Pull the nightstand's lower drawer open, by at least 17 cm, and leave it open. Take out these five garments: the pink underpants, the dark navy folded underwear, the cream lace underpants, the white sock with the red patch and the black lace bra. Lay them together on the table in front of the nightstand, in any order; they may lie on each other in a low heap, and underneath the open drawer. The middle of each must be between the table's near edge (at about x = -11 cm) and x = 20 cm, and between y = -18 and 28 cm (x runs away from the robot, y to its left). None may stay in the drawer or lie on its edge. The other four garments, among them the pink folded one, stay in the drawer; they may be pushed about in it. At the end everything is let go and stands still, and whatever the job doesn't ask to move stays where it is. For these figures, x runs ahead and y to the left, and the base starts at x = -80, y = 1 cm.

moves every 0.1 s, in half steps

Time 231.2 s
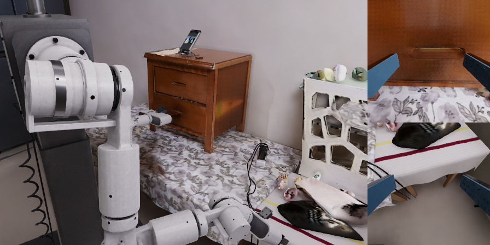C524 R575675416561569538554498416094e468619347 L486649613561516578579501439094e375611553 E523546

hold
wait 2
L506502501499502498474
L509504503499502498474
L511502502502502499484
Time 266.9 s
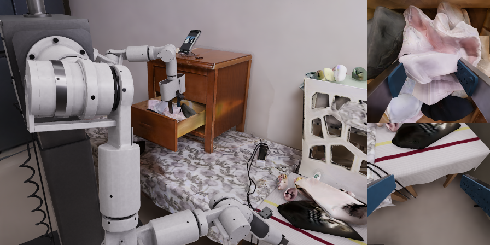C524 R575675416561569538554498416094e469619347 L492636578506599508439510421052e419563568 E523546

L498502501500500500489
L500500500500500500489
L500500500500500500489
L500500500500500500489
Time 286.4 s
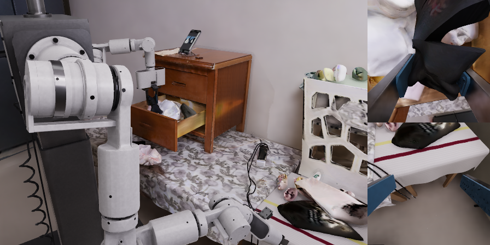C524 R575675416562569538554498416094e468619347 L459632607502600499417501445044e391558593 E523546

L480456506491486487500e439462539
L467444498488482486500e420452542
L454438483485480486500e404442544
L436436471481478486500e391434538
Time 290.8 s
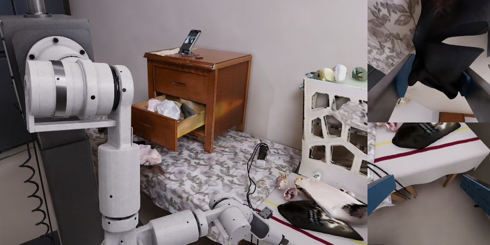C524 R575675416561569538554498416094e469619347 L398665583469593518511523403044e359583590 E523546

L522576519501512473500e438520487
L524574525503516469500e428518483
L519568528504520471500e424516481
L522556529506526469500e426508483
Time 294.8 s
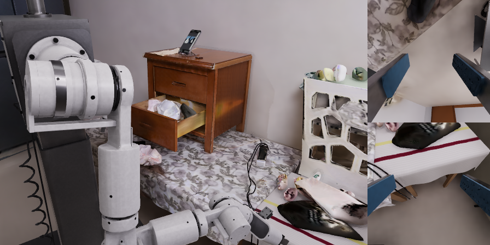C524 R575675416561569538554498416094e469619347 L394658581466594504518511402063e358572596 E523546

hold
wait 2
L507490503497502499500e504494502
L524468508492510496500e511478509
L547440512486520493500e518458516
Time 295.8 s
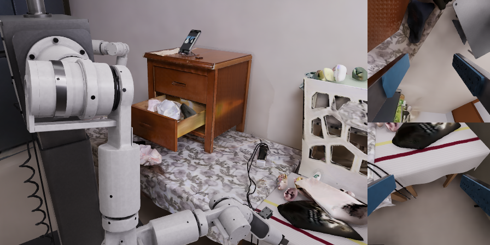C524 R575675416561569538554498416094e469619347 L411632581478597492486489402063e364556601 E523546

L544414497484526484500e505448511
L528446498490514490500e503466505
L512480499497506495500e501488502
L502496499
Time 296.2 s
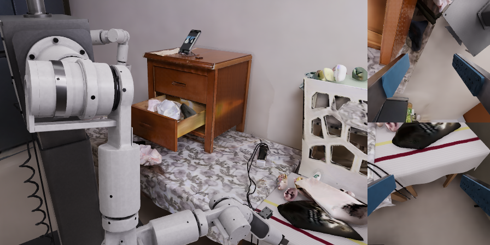C524 R575675416561569538554498416094e469619347 L417622582484598488476485404063e364549603 E523546

hold
hold
hold
L509500503500502500500e506502498
L535504512501510494500e521508495
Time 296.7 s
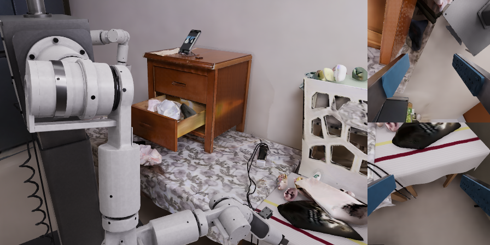C524 R575675416561569538554498416094e469619347 L418623582484598489474485405063e366550602 E523546

L565508524502518489500e538516491
L586508527501526487500e553520486
L596508527501530487500e564522481
L597508526503530486500e566520477
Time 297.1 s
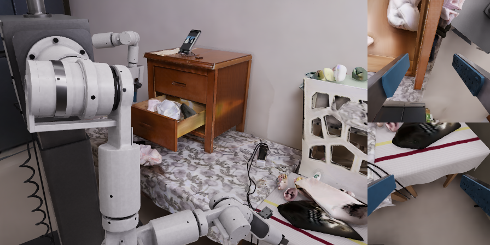C524 R575675416561569538554498416094e469619347 L435625588490599493454489412063e377554599 E523546

L593508519502532489500e565518475
L579506514502528492500e560514474
L557504510503520493500e544510480
L535502505502514496500e527504486
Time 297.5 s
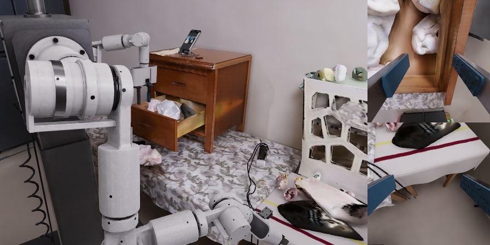C524 R575675416561569538554498416094e469619347 L450626591495600495437493422063e388557595 E523546

L512502499e511500495
hold
hold
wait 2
L501512502500500500495
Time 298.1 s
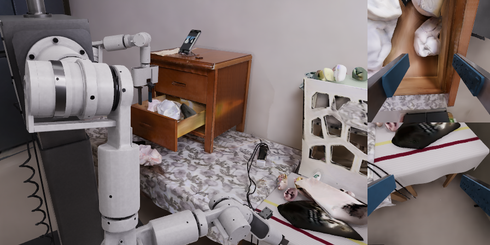C524 R575675416561569538554498416094e468619347 L452626592496600496436494423062e389557594 E523546

L501524502500498500495
L500516500500498500493
L500516500500500500492
L501524502500500500492e502528489
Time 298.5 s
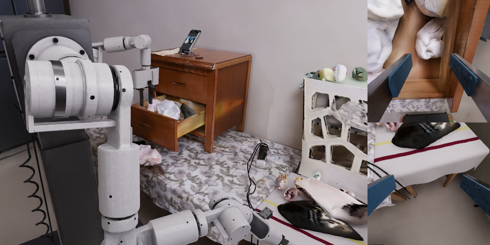C524 R575675416561569538554498416094e468619347 L453630592497600496437495423053e389559594 E523546

L500516500500500500493e502526489
L499518498500500500492
L501526502500500500492
L500518500500500500494
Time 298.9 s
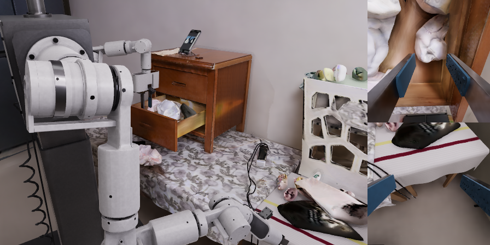C524 R575675416561569538554498416094e468619347 L452634592496600496437494423043e389563592 E523546

L498514497
L495520493
L494524495
L494524495
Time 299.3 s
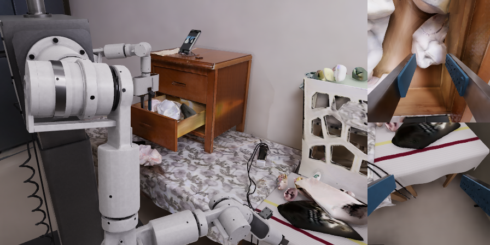C524 R575675416561569538554498416094e468619347 L452638591497600496436494423042e388565592 E523546

L495524496
L499524498
L500524500e502520489
L500524500e502520489
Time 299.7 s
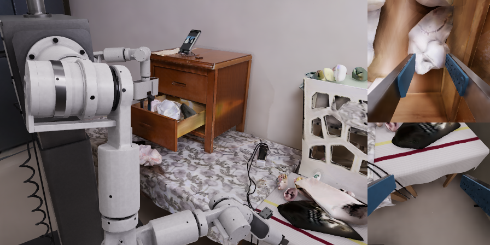C524 R575675416561569538554498416094e468619347 L451643591496600496437495423042e387568591 E523546

L499526498
L498524501
L500514500
hold
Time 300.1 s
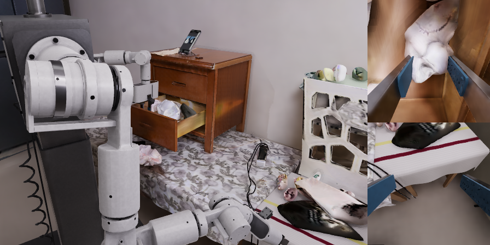C524 R575675416561569538554498416094e468619347 L451647591496600496437495423042e387570590 E523546

L500500500500500500495
L500500500500500500495
L500500500500500500492
L500500500500500500492
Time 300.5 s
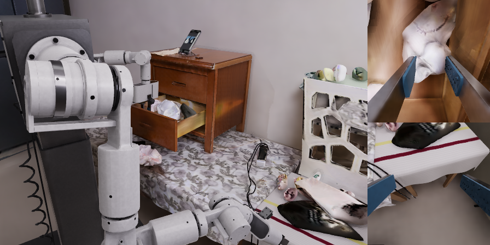C524 R575675416561569538554498416094e468619347 L451647591496600496437495423034e387570590 E523546

L498500501500500500492
L500500500500500500492
L500500500500500500492
L500500500500500500492
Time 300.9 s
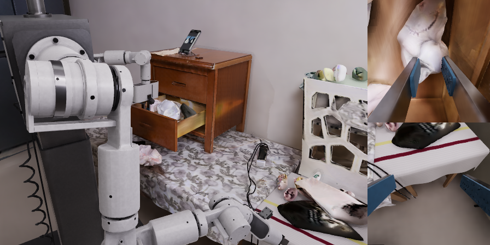C524 R575675416561569538554498416094e468619347 L451647591496600496437495423024e387570590 E523546

L500500500500500500492
L500500500500500500492
L500500500500500500492
L500500500500500500492
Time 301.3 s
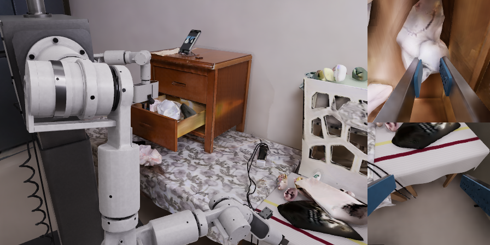C524 R575675416561569538554498416094e468619347 L451647591496600496437495423020e387570590 E523546

L500500500500500500492
L500500500500500500495
L500500500500500500506
L501488502
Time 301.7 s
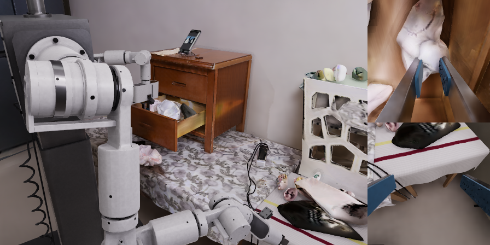C524 R575675416561569538554498416094e468619347 L451647591496600496437495423019e387570590 E523546

L501476502
L502472503
L502476503
L504474502
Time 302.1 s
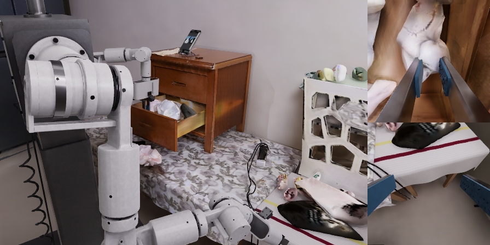C524 R575675416561569538554498416094e468619347 L452642591496600496436494423019e388568590 E523546

L502472503
L502472503
L504476502
L503488501
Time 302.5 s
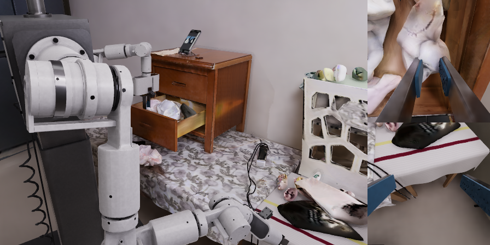C524 R575675416561569538554498416094e468619347 L453637591496600496436494423019e389566591 E523546

hold
hold
hold
L520480486497512492500e501488504
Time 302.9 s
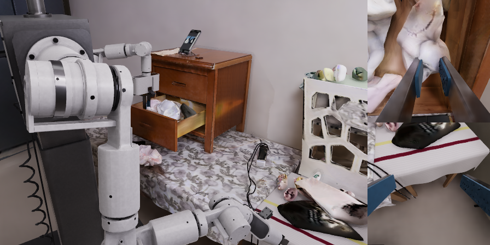C524 R575675416561569538554498416094e468619347 L453636591497600495435495424019e389564592 E523546

L566432451495540472500e498462516
L596384406493568454500e494434526
L588358373492582450500e490420528
L551372366492574457500e489428522
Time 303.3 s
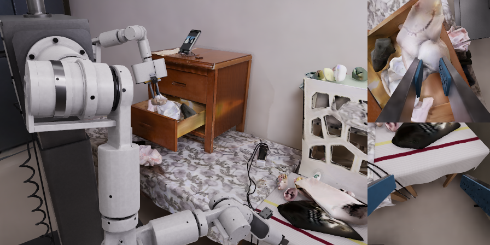C524 R575675416561569538554498416094e468619347 L470612569524596484408517465019e387553596 E523546

L520416404495548472500e488452515
L504468463498518489500e495480506
L501494494
hold
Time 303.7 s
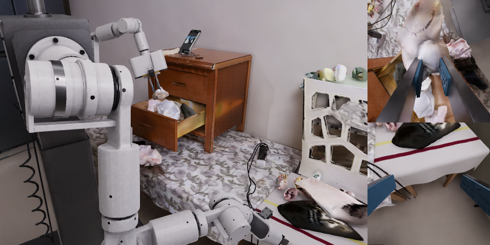C524 R575675416561569538554498416094e469619347 L472604560529593479406525478019e386548597 E523546

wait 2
L503504493502504499500e505508497
L506514474502516496500e514532488
L513528448500530493500e523562477
L517540426497538488500e527590462
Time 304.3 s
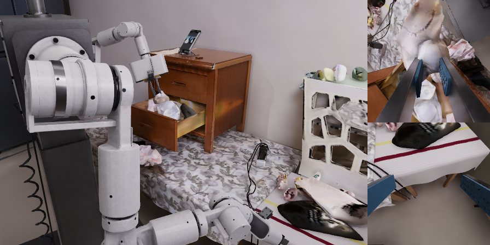C524 R575675416561569538554498416094e469619347 L474608553530592475405529494019e389557593 E523546

L515548412494542485500e525612447
L512554407495542482500e520626430
L507554411492538481500e510628416
L499556413489532481500e500628403
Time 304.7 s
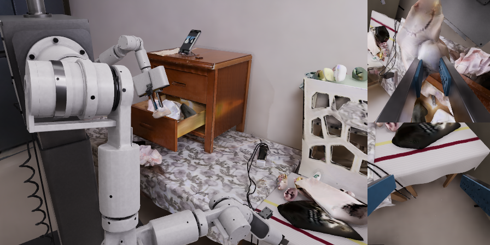C524 R575675416561569538554498416094e469619347 L476619535533586461412543521019e392582579 E523546

L492556424490526482500e488616397
L486552440491518487500e481596401
L481546455492512491500e479574413
L482538466493508493500e481554429
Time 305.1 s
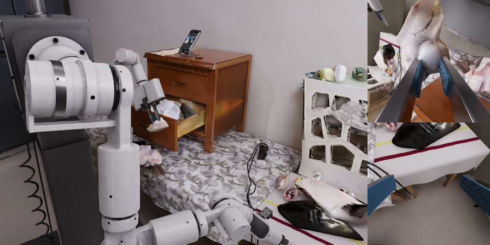C524 R575675416561569538554498416094e469619347 L474629523535580452421553530019e389601560 E523546

L488522482495504496500e486530459
L494508492e494510485
hold
hold
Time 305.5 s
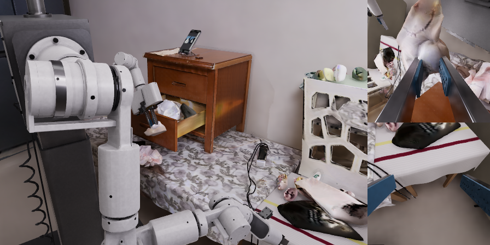C524 R575675416561569538554498416094e469619347 L472632521535579450421554530019e387605555 E523546

hold
hold
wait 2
L501508502501498502500e502500499
L508526504504496507500e504500495
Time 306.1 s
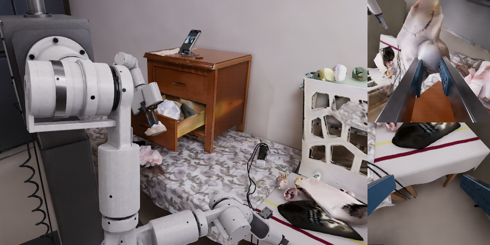C524 R575675416561569538554498416094e469619347 L472633522535580451420553530019e388605555 E523546

L513552505511492512500e510500490
L516576509516488516500e513502484
L516594513520488518500e515502480
L513610520526486521500e520502477
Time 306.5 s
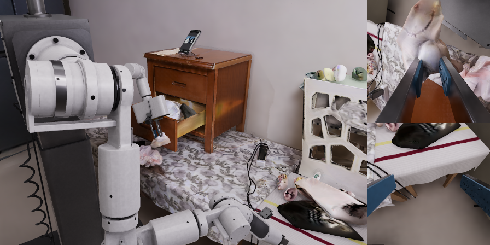C524 R575675416561569538554498416094e469619347 L476650525528590465412538528019e391605552 E523546

L511614527532488519500e522502475
L508614533540492516500e523500473
L507604539545496513500e523500470
L507592546547500509500e524500467
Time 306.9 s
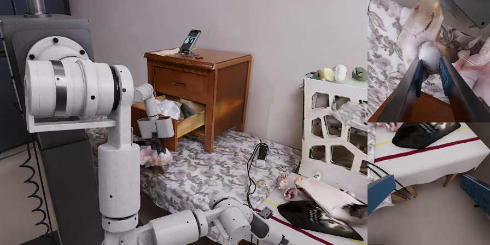C524 R575675416561569538554498416094e469619347 L478674533518598497407518531019e396605546 E523546

L513576547550504502500e522500468
L520556544549508498500e522498468
L525538541548514496500e522498468
L529522536543516495500e519496470
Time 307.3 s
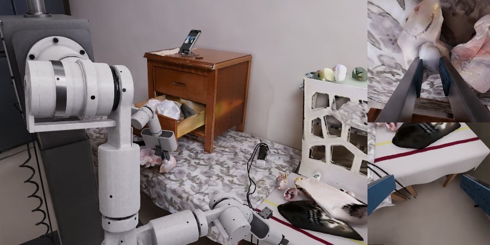C524 R575675416561569538554498416094e469619347 L482685543521593531410506542019e401605539 E523546

L531510525537516494500e516496474
L532500515530516491500e513498479
L524498508522514493500e507498486
L513500505512506497500e504498492
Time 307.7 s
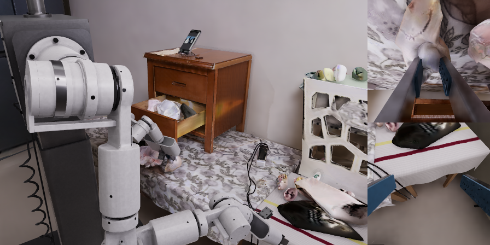C524 R575675416561569538554498416094e469619347 L488686545529584546415501552020e403604535 E523546

L506500501e504498495
hold
hold
hold
hold
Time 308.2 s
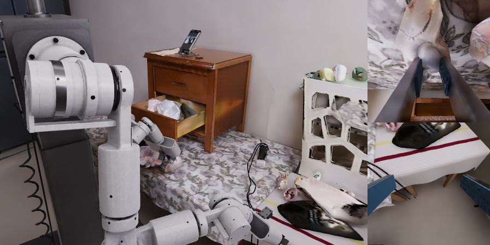C524 R575675416561569538554498416094e469619347 L489686545529583547415501552019e404604534 E523546

L498500501500500500540
L500500500500500500540
L500500500500500500539
L500500500500500500525
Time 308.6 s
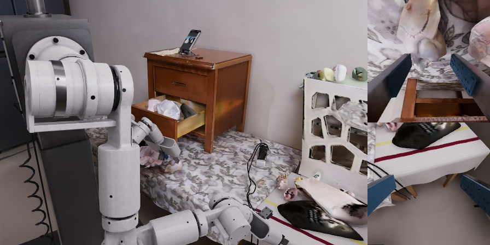C524 R575675416561569538554498416094e469619347 L489686546529583547415500552062e404604534 E523546

L500500500500500500512
hold
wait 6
L494490480496500508500e508494494
L480468439487498521500e527484479
